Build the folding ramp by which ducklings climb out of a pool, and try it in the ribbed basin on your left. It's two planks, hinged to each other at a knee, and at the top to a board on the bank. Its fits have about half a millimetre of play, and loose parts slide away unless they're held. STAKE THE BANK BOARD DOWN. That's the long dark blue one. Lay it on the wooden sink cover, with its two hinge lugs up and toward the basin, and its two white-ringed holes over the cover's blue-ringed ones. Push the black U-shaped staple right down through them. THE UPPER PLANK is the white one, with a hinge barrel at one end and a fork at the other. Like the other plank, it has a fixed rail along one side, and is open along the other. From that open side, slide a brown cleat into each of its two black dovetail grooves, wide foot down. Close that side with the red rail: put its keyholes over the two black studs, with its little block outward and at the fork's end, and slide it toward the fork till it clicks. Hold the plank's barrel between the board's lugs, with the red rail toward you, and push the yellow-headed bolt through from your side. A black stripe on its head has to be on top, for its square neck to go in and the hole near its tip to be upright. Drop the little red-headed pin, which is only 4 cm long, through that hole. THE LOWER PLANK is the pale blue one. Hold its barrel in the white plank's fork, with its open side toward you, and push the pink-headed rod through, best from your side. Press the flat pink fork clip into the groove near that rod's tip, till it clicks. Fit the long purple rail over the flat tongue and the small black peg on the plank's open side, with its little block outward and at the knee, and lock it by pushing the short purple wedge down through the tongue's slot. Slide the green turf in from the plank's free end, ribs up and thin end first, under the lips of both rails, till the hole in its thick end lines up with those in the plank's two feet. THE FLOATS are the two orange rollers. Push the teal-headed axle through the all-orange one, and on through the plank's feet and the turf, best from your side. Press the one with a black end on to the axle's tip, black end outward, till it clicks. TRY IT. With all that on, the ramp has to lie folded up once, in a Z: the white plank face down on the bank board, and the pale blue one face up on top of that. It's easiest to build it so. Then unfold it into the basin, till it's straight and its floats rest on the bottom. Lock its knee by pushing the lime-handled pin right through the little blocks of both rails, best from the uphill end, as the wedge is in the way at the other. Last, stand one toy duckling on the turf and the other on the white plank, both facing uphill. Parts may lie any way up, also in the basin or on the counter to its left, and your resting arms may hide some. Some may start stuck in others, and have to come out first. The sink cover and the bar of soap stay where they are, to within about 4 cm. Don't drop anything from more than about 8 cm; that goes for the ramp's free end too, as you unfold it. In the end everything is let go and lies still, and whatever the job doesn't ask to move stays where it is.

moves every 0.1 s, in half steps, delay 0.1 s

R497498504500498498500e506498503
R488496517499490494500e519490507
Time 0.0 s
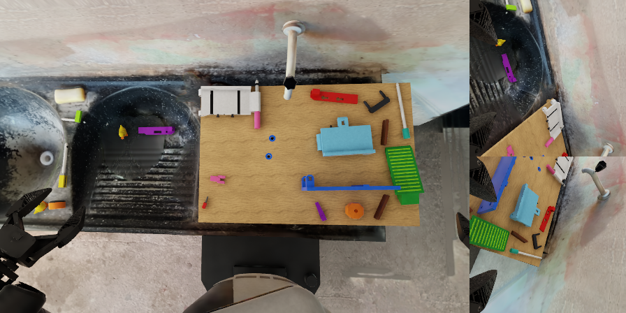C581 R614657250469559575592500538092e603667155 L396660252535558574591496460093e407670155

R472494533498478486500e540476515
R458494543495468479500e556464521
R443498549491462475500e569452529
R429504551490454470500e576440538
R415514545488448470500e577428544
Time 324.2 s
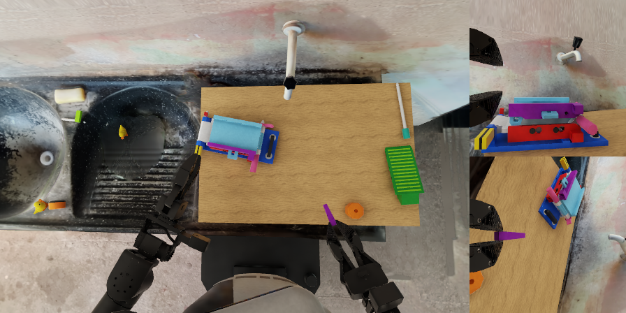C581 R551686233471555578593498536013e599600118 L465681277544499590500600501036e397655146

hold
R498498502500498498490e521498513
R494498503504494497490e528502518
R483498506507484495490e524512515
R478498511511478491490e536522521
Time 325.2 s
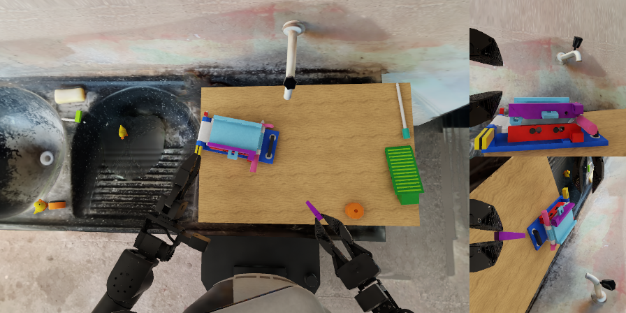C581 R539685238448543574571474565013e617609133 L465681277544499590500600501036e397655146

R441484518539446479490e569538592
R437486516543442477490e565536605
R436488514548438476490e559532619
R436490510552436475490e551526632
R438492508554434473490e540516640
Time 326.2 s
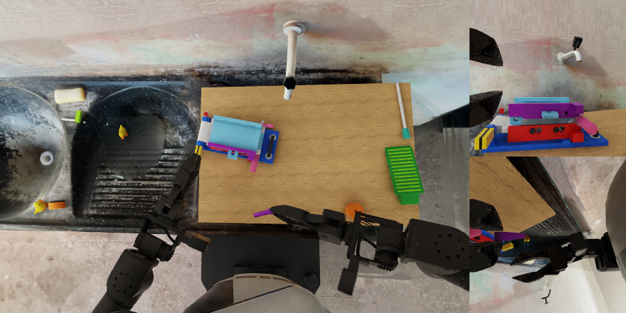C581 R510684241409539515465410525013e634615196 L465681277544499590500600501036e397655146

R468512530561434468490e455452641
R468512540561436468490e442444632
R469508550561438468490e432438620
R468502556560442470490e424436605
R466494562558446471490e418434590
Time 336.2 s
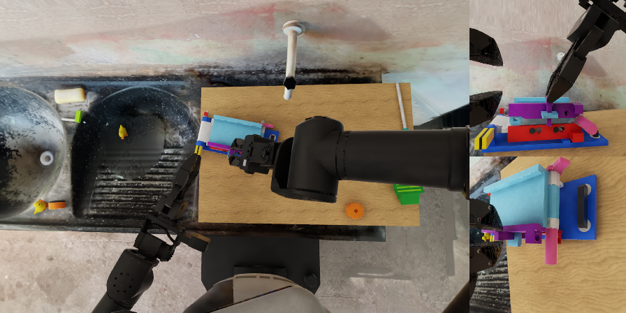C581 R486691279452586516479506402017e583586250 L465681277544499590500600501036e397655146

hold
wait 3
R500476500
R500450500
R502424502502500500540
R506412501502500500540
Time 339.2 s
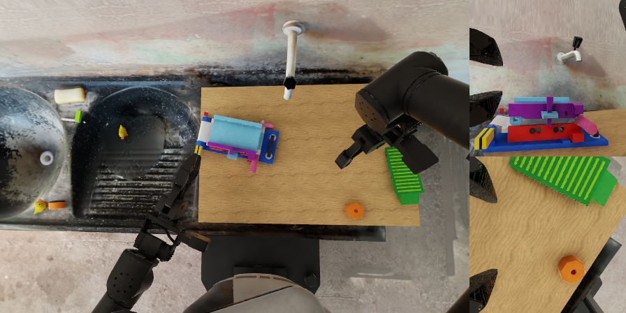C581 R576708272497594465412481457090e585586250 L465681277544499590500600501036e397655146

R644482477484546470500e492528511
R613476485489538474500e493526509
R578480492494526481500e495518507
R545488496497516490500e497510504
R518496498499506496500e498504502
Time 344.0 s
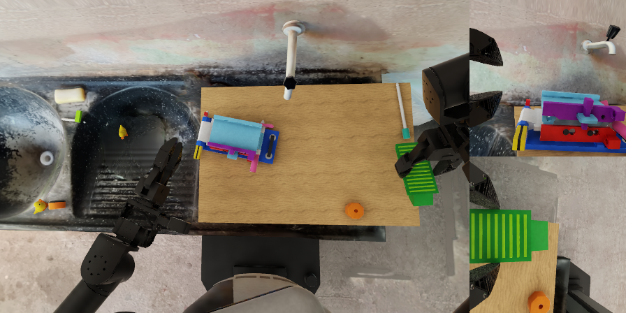C581 R607696261503589455400500492075e588583247 L450684288539515591504598483036e385646158

L464496546478498501500e458450561
L472492545478498501500e461446565
L484490542476498499500e465442570
L495492538474500499500e470440573
L508490531474502501500e476438576
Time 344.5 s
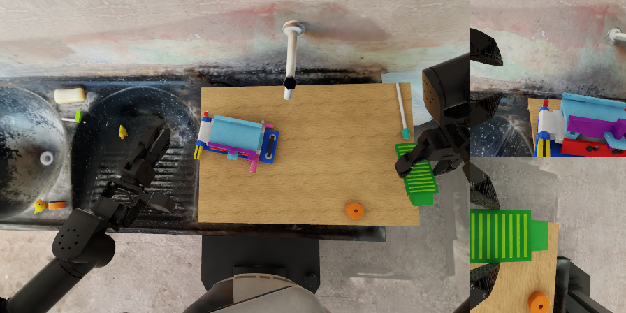C581 R607696261503589455400500492075e588583247 L442684299537535586507592460036e375633174

L517490524474504501500e484438577
L528492516472506500500e490438575
L533496508471504502500e496440574
L540496499473506503500e503442571
L550498486471508502500e508446566
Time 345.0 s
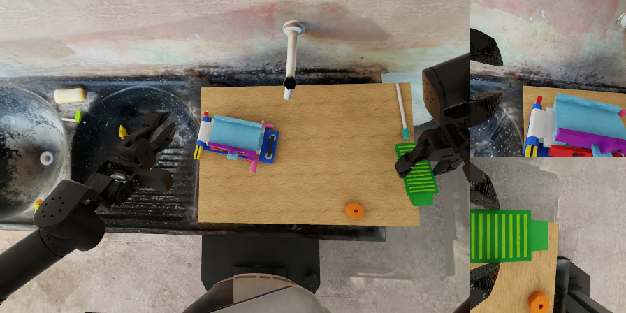C581 R607696261503589455400500492075e588583247 L448684303539556573506577437036e372618192

L549500480471508502500e512446564
L550498476475508503500e515450558
L544500472475506503500e518458551
L544500470477508503500e518464545
L538500471481508504500e517470539
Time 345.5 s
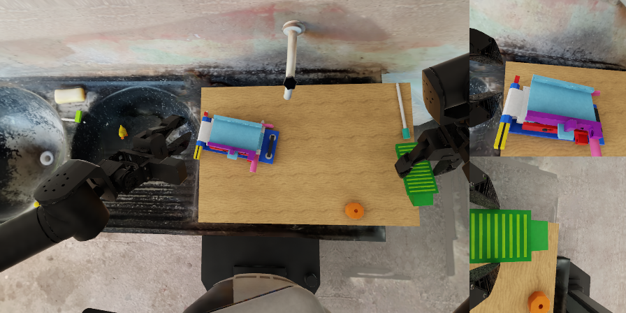C581 R607696261503589455400500492075e588583247 L460685295542574552501557418036e375605207

L530502474485506504500e514476530
L521502481490504503500e511482522
L514502486494502501500e506488513
L505500495e503496504
hold
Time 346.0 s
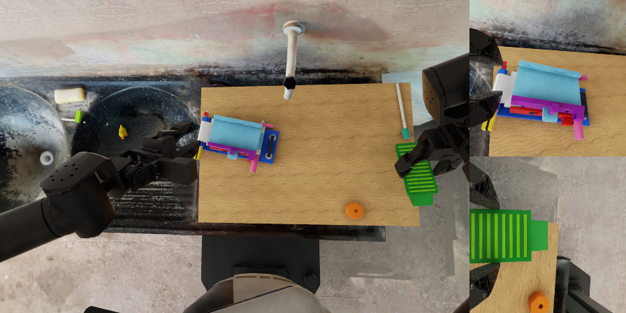C581 R607696261503589455400500492075e588583247 L465685291542579545498551414036e378601212

hold
hold
hold
L496506497496500503500e503496506
L488514496485498506500e512484520
L478520495470496510500e524470535
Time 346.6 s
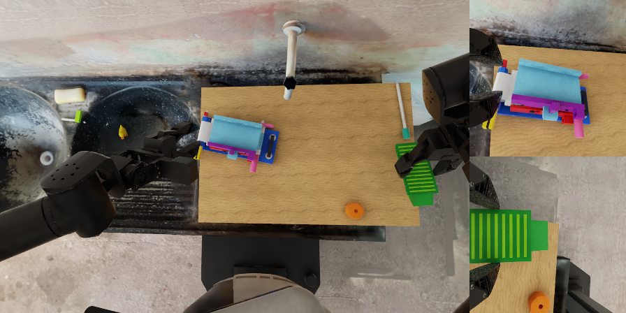C581 R607696261503589455400500492075e588583247 L464686290541581542497547412036e379600214

L475516493460496515500e536460551
L487500488452494514500e550452563
L509480481446492511500e564448569
L534456474445494507500e573448570
L563436464445496501500e580450565
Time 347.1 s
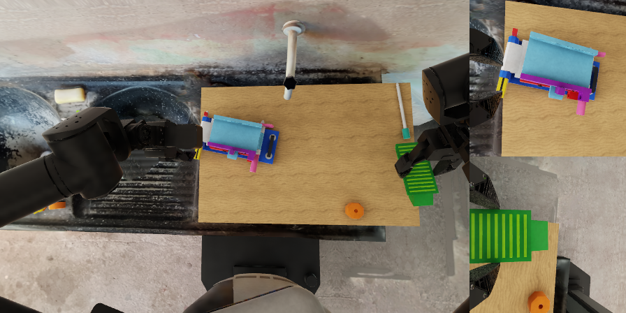C581 R607696261503589455400500492075e588583247 L464686282530595498499498400036e392588229

L586420459446496495500e583456557
L597412456451498490500e580464549
L594416460459500489500e570472537
L577430468469500492500e555480527
L549456482483500494500e534490517
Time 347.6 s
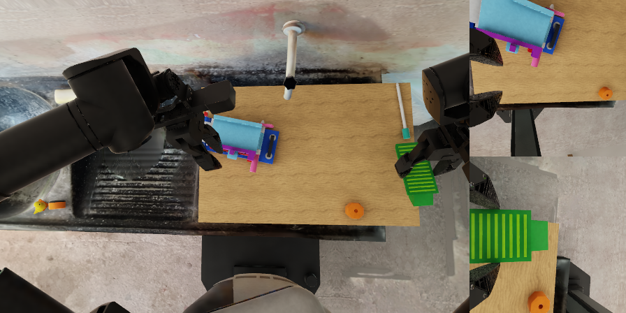C581 R607696261503589455400500492075e588583247 L484667270537584461499458409036e409580240

L521484497e513496506
L504498501
hold
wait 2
R496500499502502502490e503496496
R486502500503504504490e505490493
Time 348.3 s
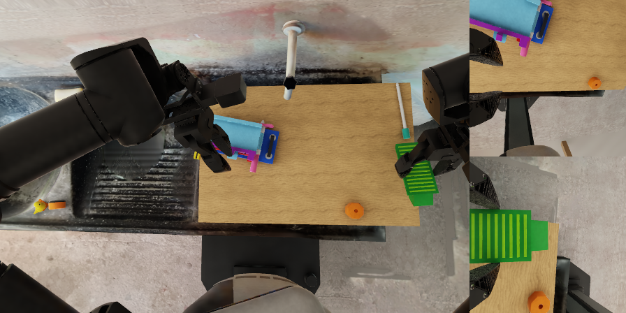C581 R607696261503589455400499492075e588583247 L488663268538581457498454411036e413579242

R469504502507506509490e508484489
R453506504510510515490e512476483
R441502504514514518490e515470478
R432498507515518520490e518464472
R420492510517522522490e520462468
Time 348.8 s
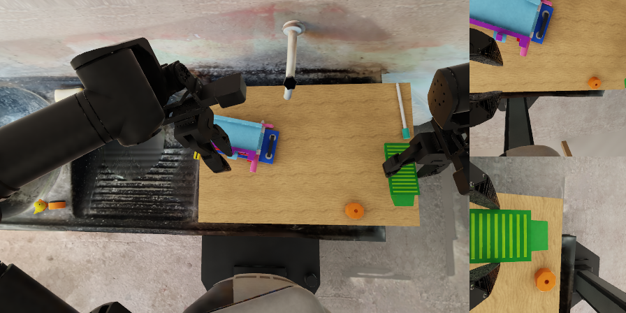C581 R593696261485592464401485503075e591577242 L488663268539581457498454411036e413579242

R415488515519526523490e523460463
R411480520521532525490e524458457
R410472526521538525490e526458453
R413464529517542522490e527462449
R421460532515546520490e527464447
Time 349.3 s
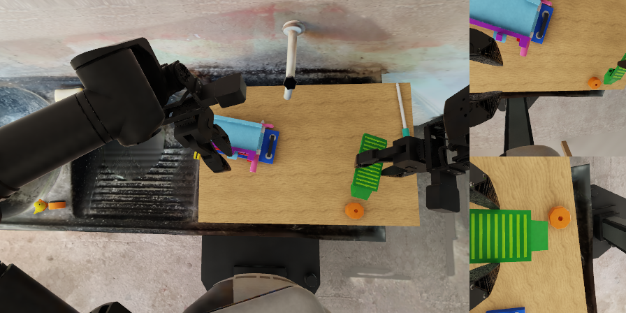C581 R569691267458590489412462529075e597567232 L488663268539581457498454411036e413579242

R431456533514548520490e525466445
R442454529508550519490e525470445
R452458524504550517490e525476445
R464462515500548514490e525480445
R471466506494546513490e523482447
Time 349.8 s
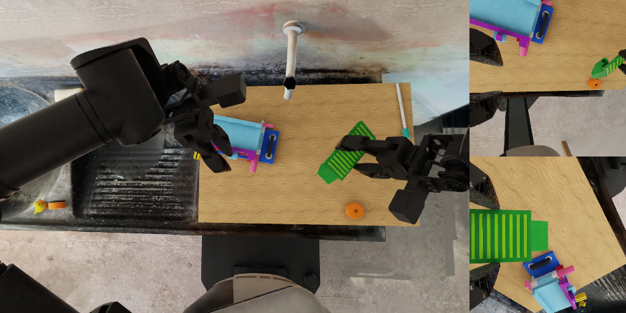C581 R556681274446583515437448558075e603561219 L488663268539581457498454411036e413579242

R478472499492544513490e521486450
R483480490490538513490e518490454
R486486482487534510490e517494460
R490490481487528508490e513494463
R490492481489522507490e510496471
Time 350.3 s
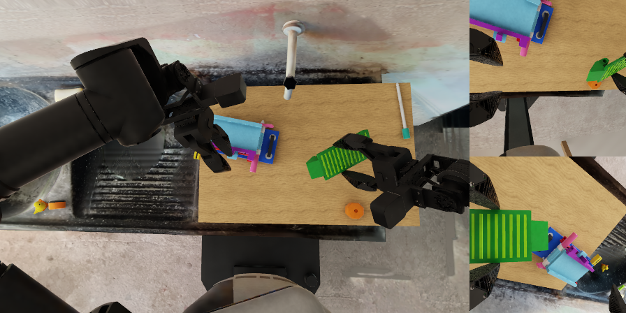C581 R550676272445579527468450580075e608558208 L488663268539581457498454411036e413579242

R494498485492516503490e509498479
R495498491496508501490e506500489
Re501500496
R504502501
R504502501
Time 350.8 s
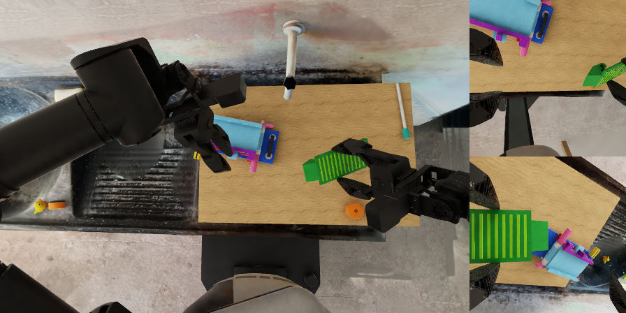C581 R549675269445579528477453585075e610557204 L488663268539581457498454411036e413579242

hold
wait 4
R501502506498502500490e497500504
R504508519495506495490e496502516
R505516535491508491490e490506531
R498520546485510490490e486510547
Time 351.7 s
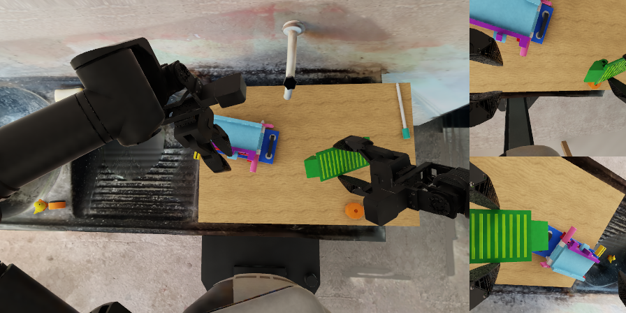C581 R550676272448581528479456587075e609558206 L488663268539581457498454411036e413579242

R490526549479514489490e482514558
R472526545475516491490e477520566
R449524532468518496490e474526571
R425520514461518503490e474534573
R404512491455516508490e474540571
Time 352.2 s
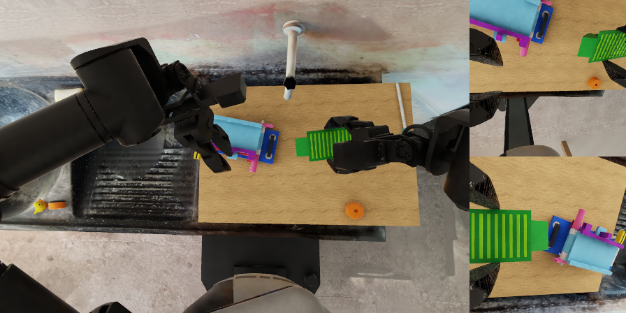C581 R542683282458590512494484599075e603563222 L488663268539581457498454411036e413579242

R387502471450514514490e475544567
R375486453449512518490e476546561
R375472441449510520490e477546553
R379458438451506522490e480544546
R396454444457504523490e483538536
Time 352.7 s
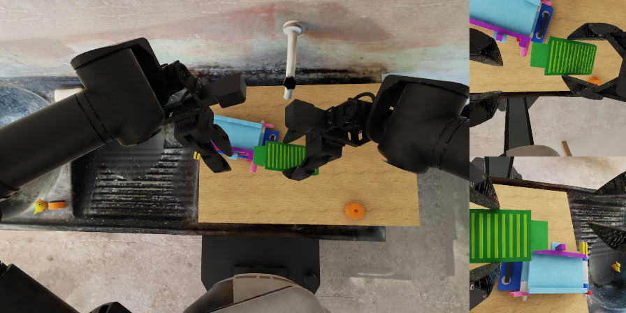C581 R516679271447582480505527596075e598572236 L488663268539581457498454411036e413579242

R423458456467502518490e488530527
R457474474481500510490e494518515
R481488491493500505490e497508508
R494498497
hold
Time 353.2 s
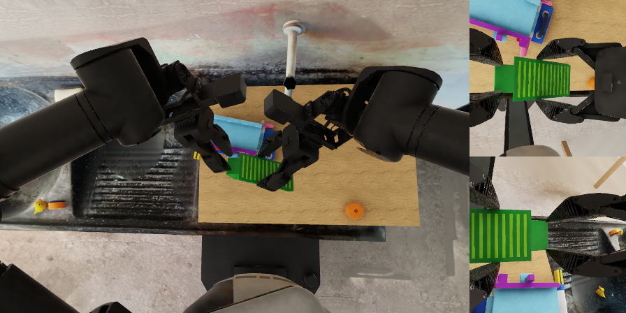C581 R503672263438571465503546589075e596578241 L488663268539581457498454411036e413579242

hold
hold
hold
L500500500500500500524
L500500500500500500524
L500500500500500500518
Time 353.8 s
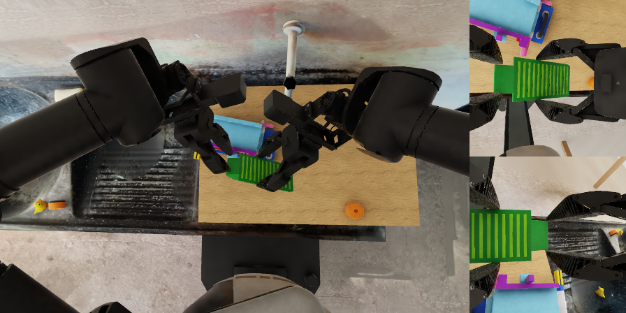C581 R503672263438570465502546589075e596578241 L488663268539581457498454411053e413579242

L500500500500500500507
hold
hold
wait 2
L503504496
L503510494
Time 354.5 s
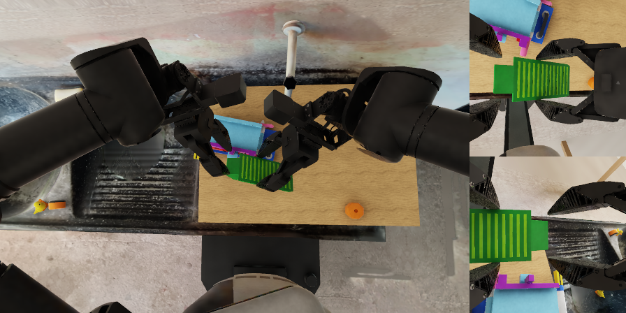C581 R503672263438570465502546589075e596578241 L488663269539582457499454411060e413579242

L503512490
L505512491
L505510493498502500500
L503508492
L503508494
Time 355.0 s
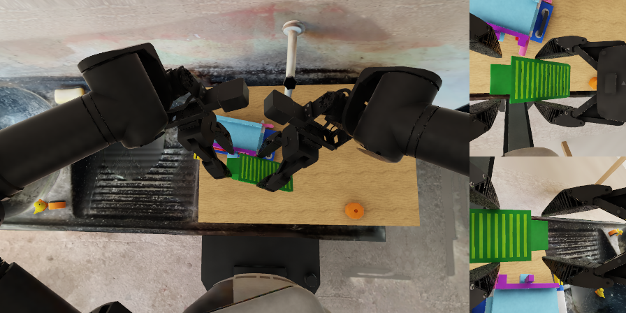C581 R503672263438570465502546589075e596578241 L489666267538581456498453412060e413580242

L503508494
L503506494
L503506494
L503506494
L503504494
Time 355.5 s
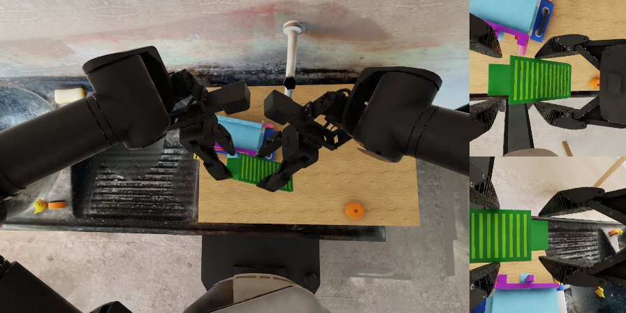C581 R503672263438570465502546589075e596578241 L490668266538581456498453412060e413580243

L503504494
L504504497
L505504495
L505504495
L503504494
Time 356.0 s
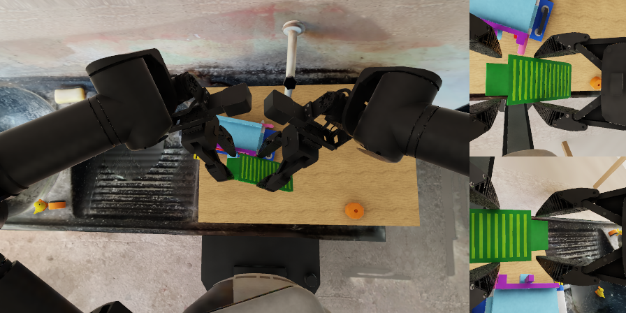C581 R503672263438570465502546589075e596578241 L490668266538581456498453412060e413581243

L503504496
L503504496
L503504496
L503504494
L503502494
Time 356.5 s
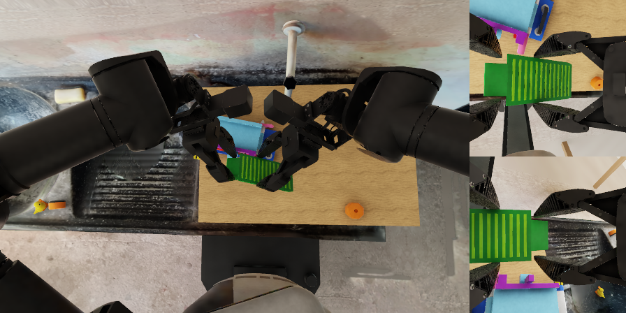C581 R503672263438570465502546589075e596578241 L491670265538581456498453412060e413581243

L503500496
hold
L502500498500502500460
L502500498500502500460
L500500498500502500460
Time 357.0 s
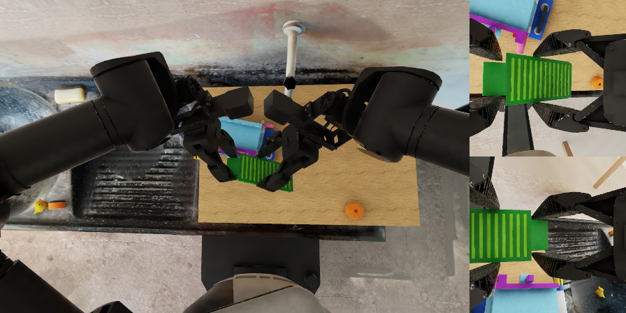C581 R503672263438570465502546589075e596578241 L491670265538581456498453412049e413581243

L500500500500500500460
L500500500500500500460
L500500500500500500460
hold
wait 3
R500500502500500500514
